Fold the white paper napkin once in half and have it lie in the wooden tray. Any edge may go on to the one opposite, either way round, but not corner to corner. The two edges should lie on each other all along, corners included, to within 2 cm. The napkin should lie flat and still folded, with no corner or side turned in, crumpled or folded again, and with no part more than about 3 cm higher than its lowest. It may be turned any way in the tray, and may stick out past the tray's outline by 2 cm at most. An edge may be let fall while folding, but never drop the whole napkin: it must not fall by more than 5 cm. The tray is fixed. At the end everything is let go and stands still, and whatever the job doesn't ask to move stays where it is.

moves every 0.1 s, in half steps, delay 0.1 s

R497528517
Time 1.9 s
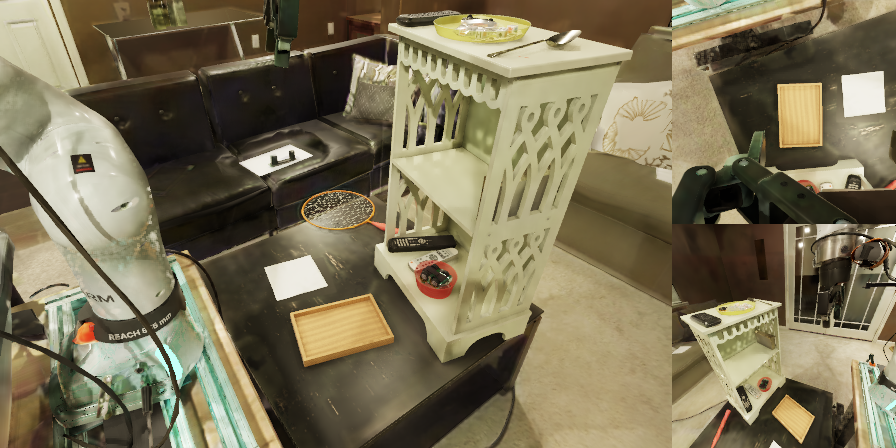C536 R476547414484599497474499597088e400482335

R494556535501498497500
R491592559502496496492
R485616575502498496492
R481636587502498496490
R480648593
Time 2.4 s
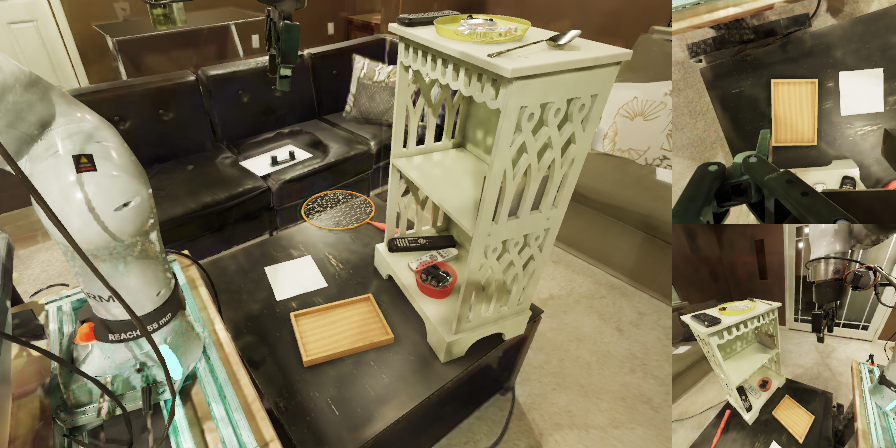C536 R475562423487599497471499596080e404481338

R480654597501500497493
R481658601501500497500
R482658606502500499492
R481660609503500501500
R481660609503498501493
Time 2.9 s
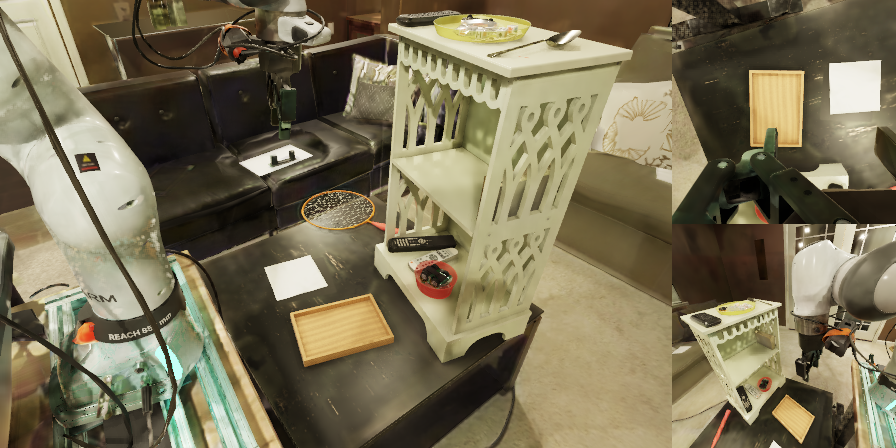C536 R471591441491600498469499595068e417478351

R484660609
R487662610499498498493
R485662615501498497500
R484662621502498499492
R484666624
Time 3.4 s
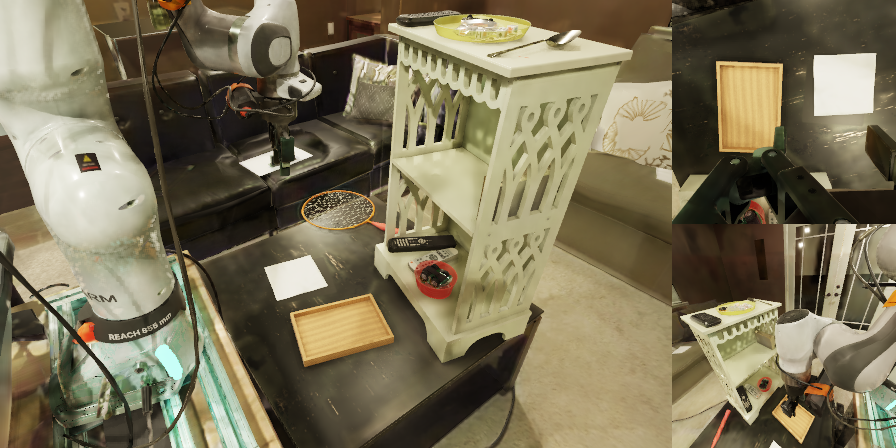C536 R468621458496600498466500594060e441482372

R485670623502500503493
R489674620501500502500
R491678616502500499493
R493678615501498497500
R495680611501498494492
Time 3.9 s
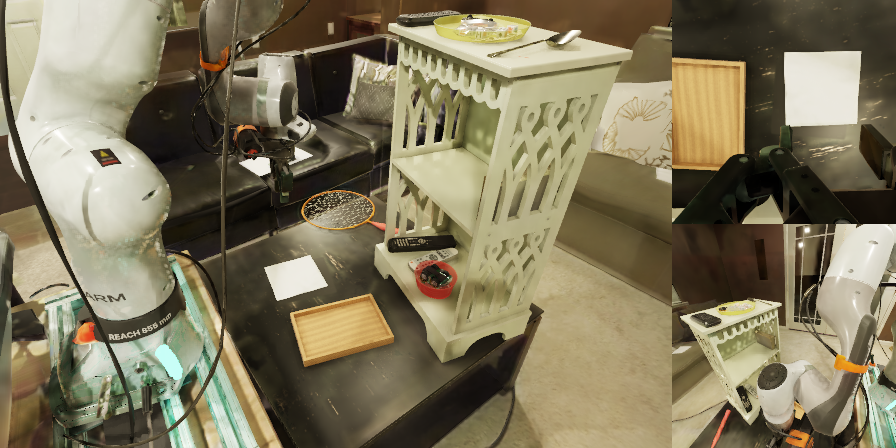C536 R463651476495600499465499594049e459501396

R497680610501498494500
R499682607503498493493
R501686603503498493500
R504686596503498491493
R504686593503496491500
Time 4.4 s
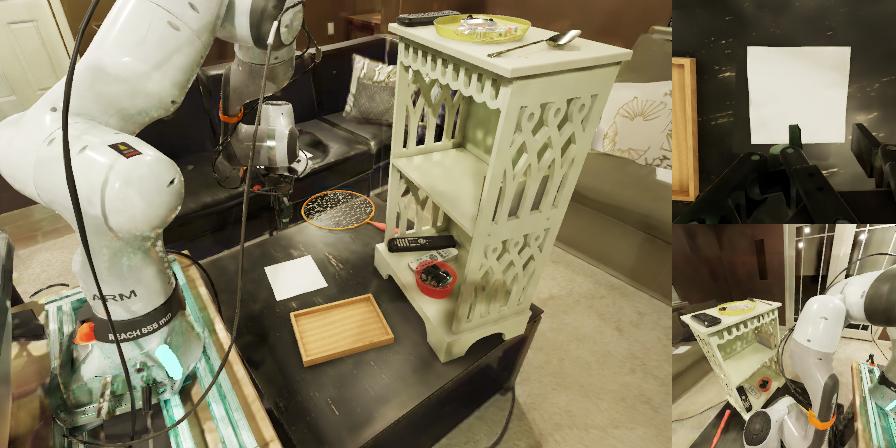C536 R460682491497600498463500593041e461528416

R506676585504498492500
R506666578504498492500
R509648568504500495500
R511632560504500495500
R513610552
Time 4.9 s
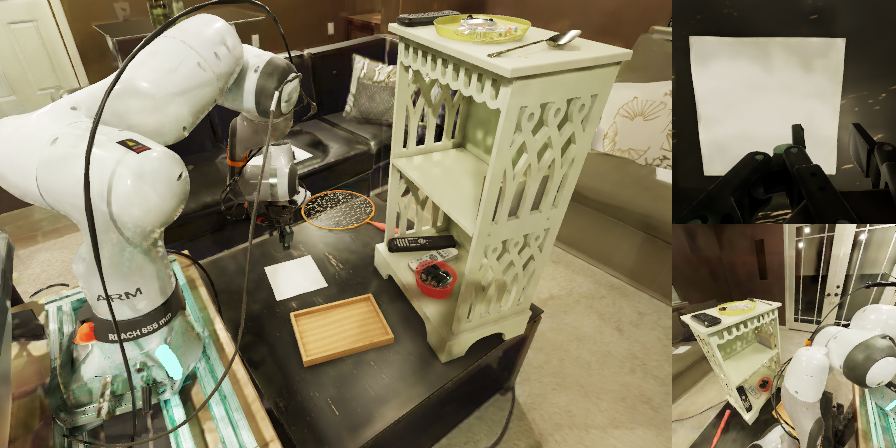C536 R458711501498600500463499593037e457557425

R514594543
R513562534
R511536527
R509516521
R507504514
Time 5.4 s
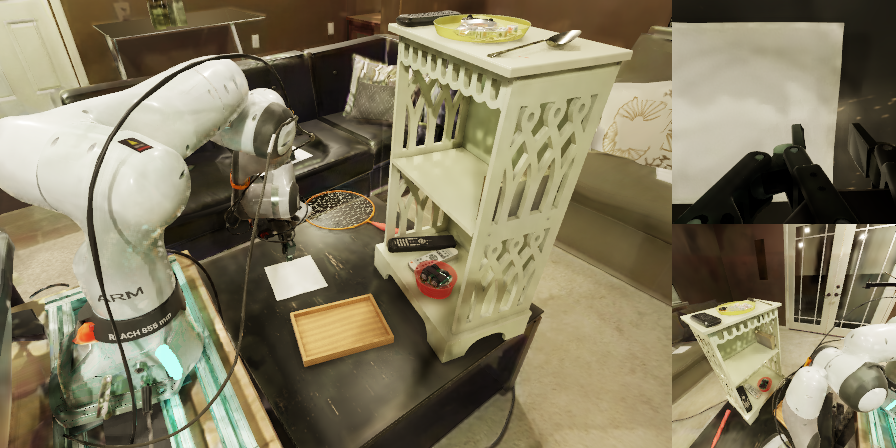C536 R459723505500600501463498593037e455572425

R507500510
R503500505
hold
R501504497
R501504497
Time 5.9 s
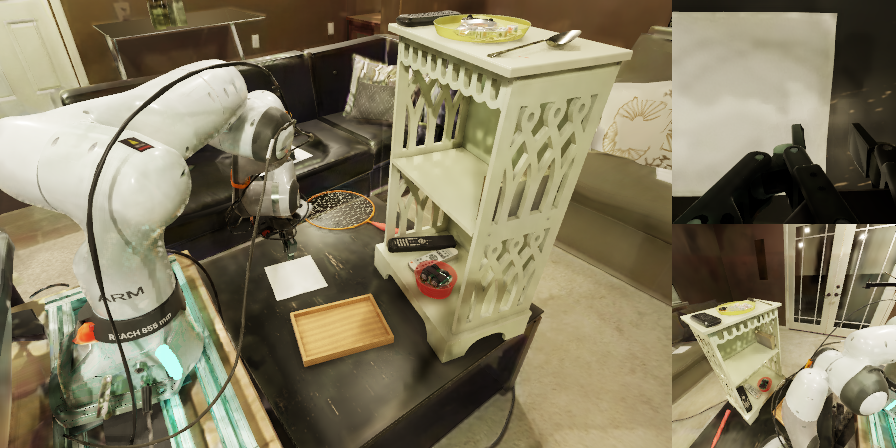C536 R460722507500600500462500593037e454574425

hold
hold
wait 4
R497510502
R496522505
R494534509
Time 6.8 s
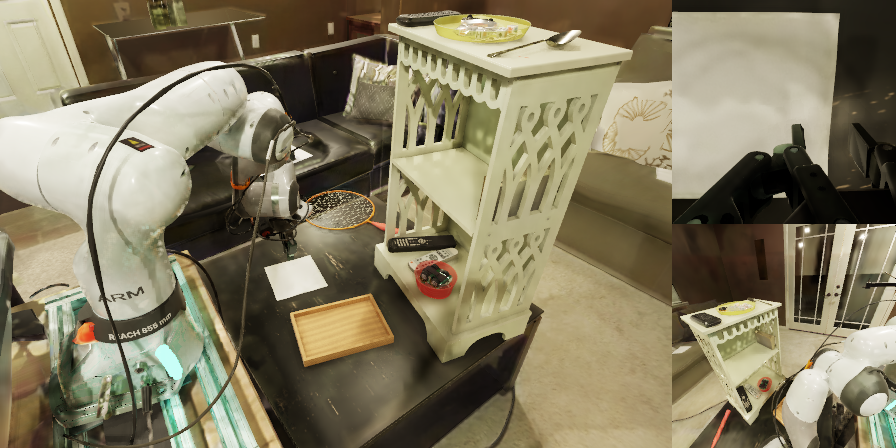C536 R460723507500600500462500593037e453576425

R493542512
R495540511
R497534509
R500526507
R503518508
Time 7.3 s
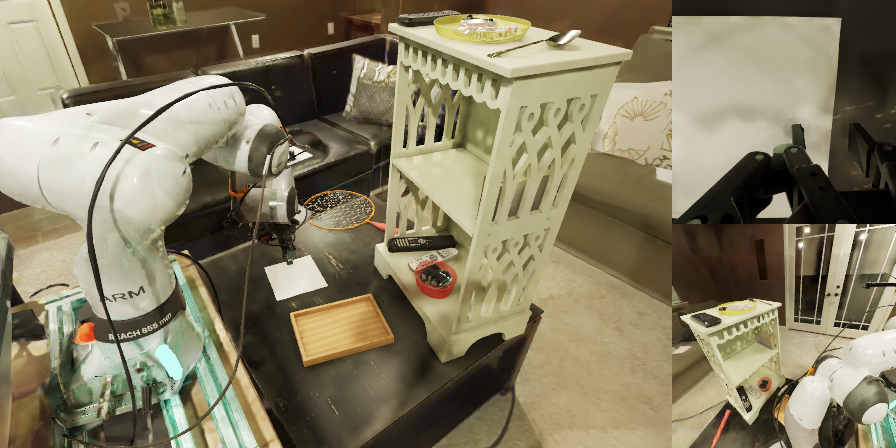C536 R458729507500600500462500592037e451582424

R502514506
R502514506
R501510504500502500462
R499510503500502500462
R498510501501502502465
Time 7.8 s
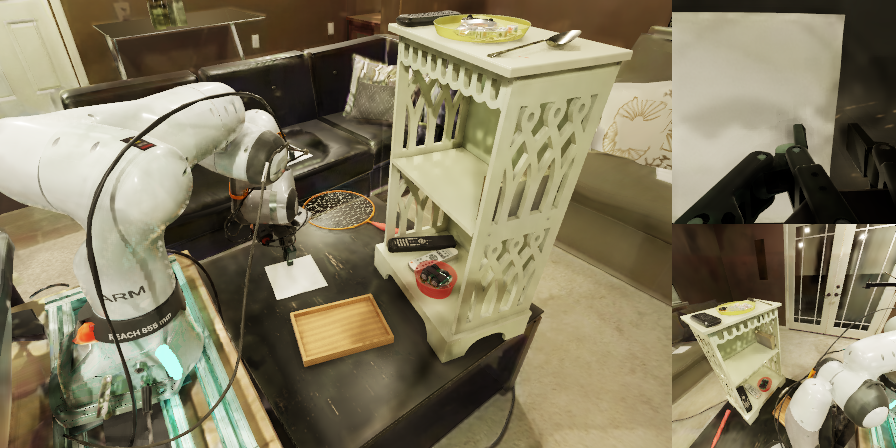C536 R459730508501600500462501593024e450585423

R497512499501502502476
R499514496501502502486
R498514494501502502491
R498512494501502502491
R498512494501502502491
R498512494
R498512494
R498512494
R498512494
R501486490
R503458486
R509426470e523384523
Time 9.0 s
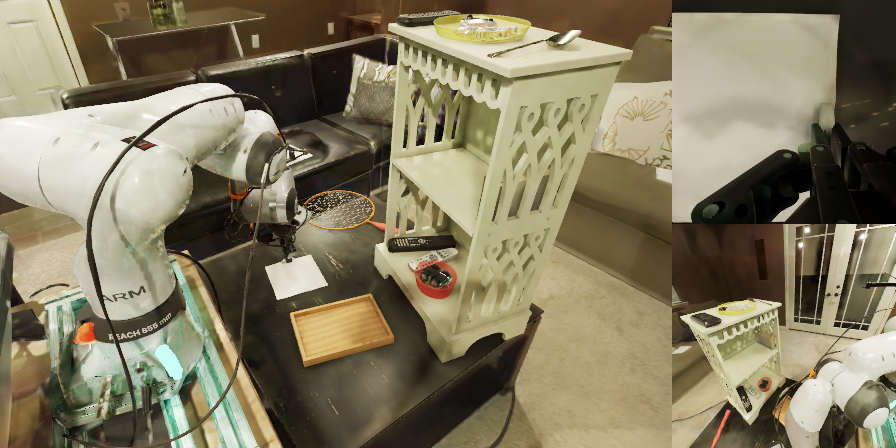C536 R459730509501600500462500593008e450582424

R517396453e533342524
R525374433
R527362415
R523372405
R520384400
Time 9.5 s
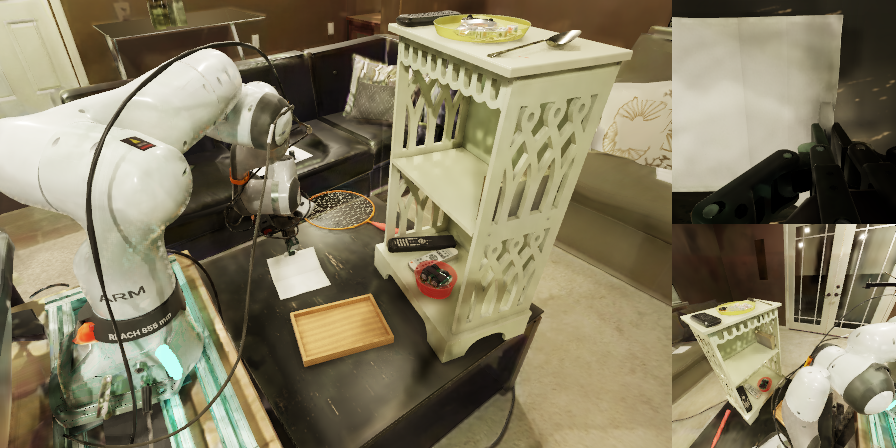C536 R463716503501600501462499593008e454566426

R508412418
R498438439
R492456459
R491468472
R494474480
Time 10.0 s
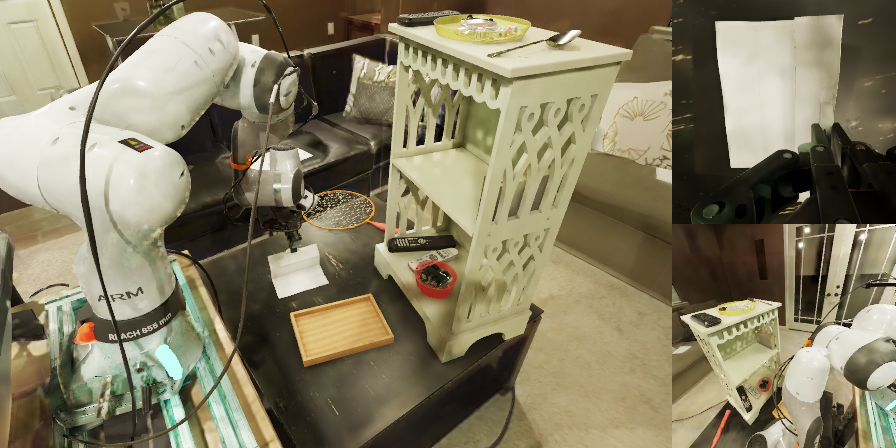C536 R465708495500600499463501593008e457552425

R497474485
R496478483
R496486479
R494496480
R493504486
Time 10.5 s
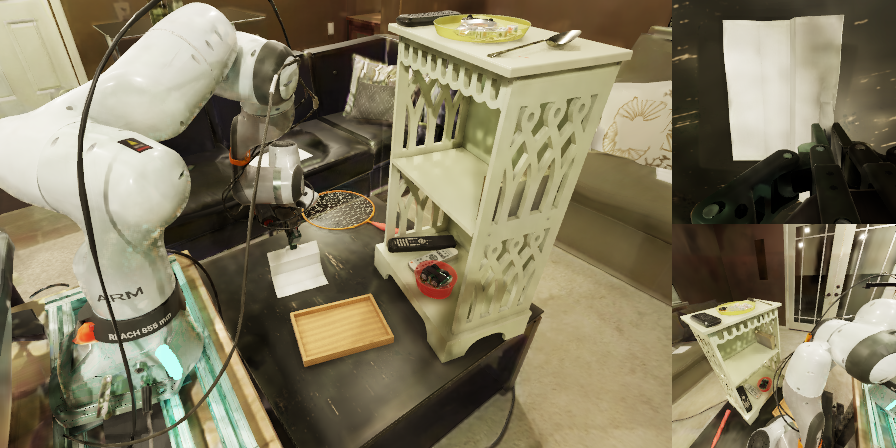C536 R465704494501600501463499593008e458548424

R494506494
R496506501
R499504506
R500504507
R500504507
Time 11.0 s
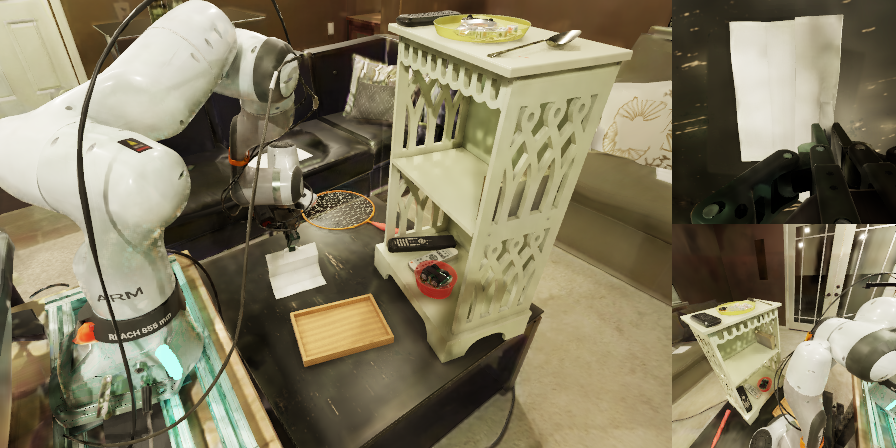C536 R464704492500600500463500593008e458547424

R502504506
R502504506
R502504506
R501504504
R499506503
R501506502
R500506500
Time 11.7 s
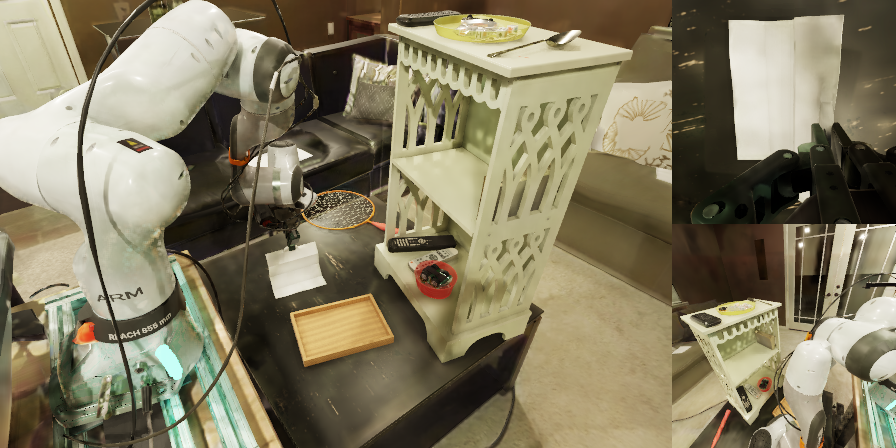C536 R464704493500600501463499593008e458547424

R500506500
R500504500
hold
hold
hold
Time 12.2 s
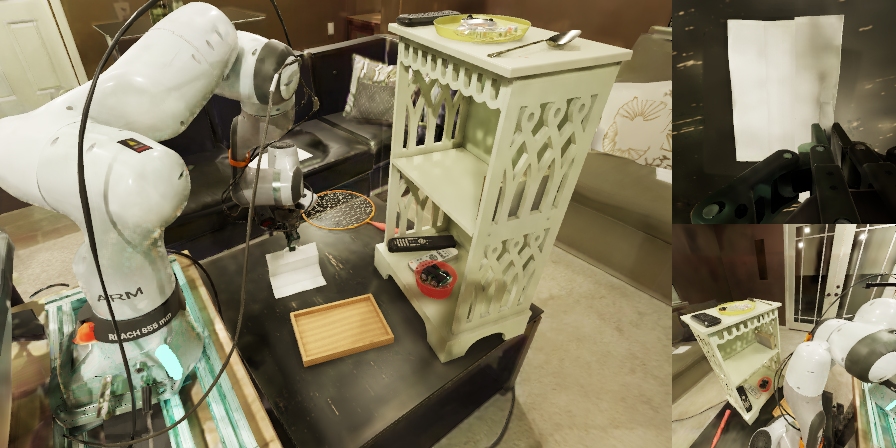C536 R465705493500600501463499593008e458547424

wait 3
R508474487
R517448475497502499491
R527420458
R533398442497504499491
R543386421
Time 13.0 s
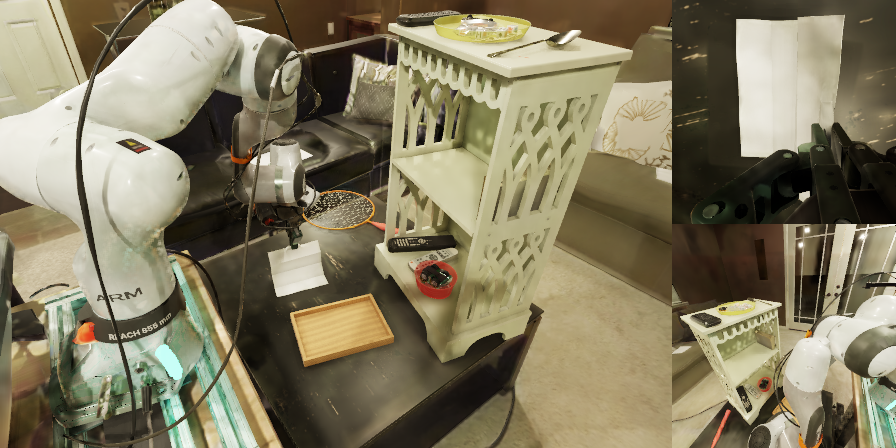C536 R468700492501600501465499594008e460542422

R548384406498504501491
R558398389
R567412381
R572430378501502502491
R573442379
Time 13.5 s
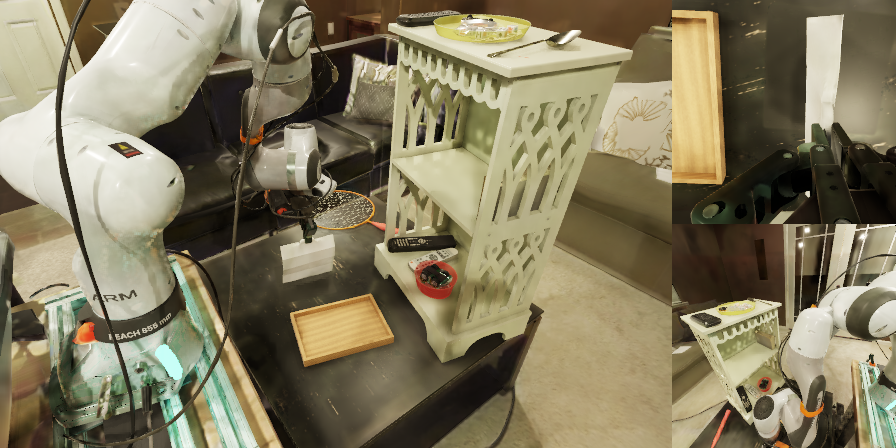C536 R482685476501600499468501595008e467527413

R569454380
R564462380503502501491
R557476380
R550488380503502501491
R535512390
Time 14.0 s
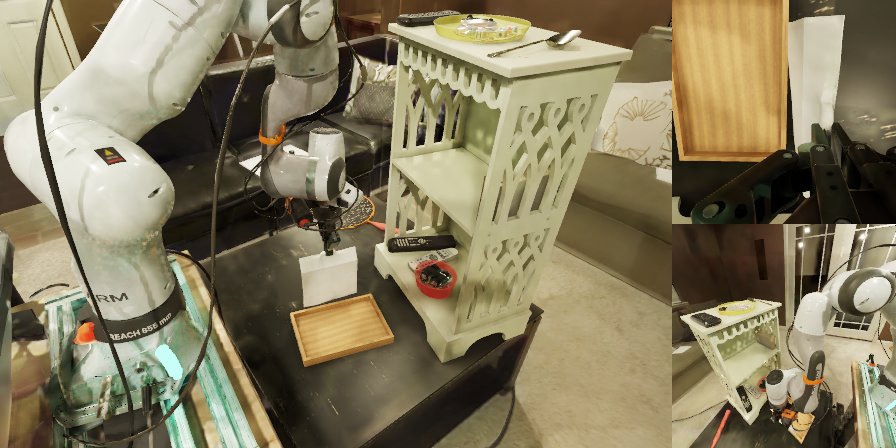C536 R496683456500600499470501595008e476521404

R526532399
R518546408
R517558417
R517568421
R520572422e524556508
